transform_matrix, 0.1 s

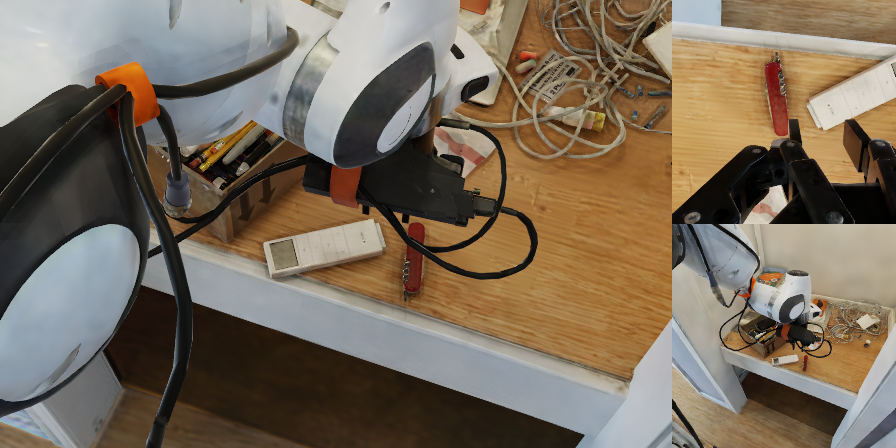R 562 -108 119, -1 -1 -100, -18 98 -1, 37. Camera 85 -266 930, 46 21 -86, 41 -91 0
matrix: -0.983 -0.182 -0.010 0.562 -0.182 0.983 -0.012 -0.108 0.012 -0.010 -1.000 0.119; gripper: 0.037

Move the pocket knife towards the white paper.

matrix: -0.956 -0.292 -0.006 0.568 -0.292 0.956 -0.005 -0.145 0.007 -0.002 -1.000 0.075
